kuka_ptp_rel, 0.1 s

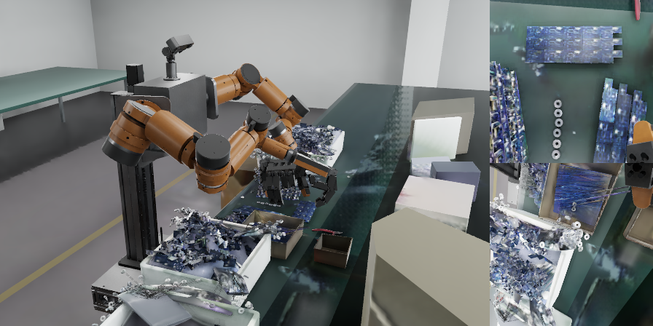R joints -28 56 45 -100 9 80 44, 582 -220 232, -22 -8 -97, -88 44 17, 38, tips -95 -77 146, -95 -114 151, -72 -132 148, -38 -90 41, -19 -109 34. L joints -129 -64 -35 94 76 9 66, 367 19 99, -7 -6 -100, 68 -73 0, 52, tips -97 73 150, -104 127 152, -80 145 151, -36 90 44, -18 109 35. Camera 855 -1678 901, -32 88 -34, 94 34 0

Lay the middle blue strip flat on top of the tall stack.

R: GRIP(37.4)
L: PTP_REL {A1 -0.94, A2 -1.46, A3 -1.69, A4 -3.60, A5 -0.99, A6 5.51, A7 4.99}
L: GRIP(51.8)
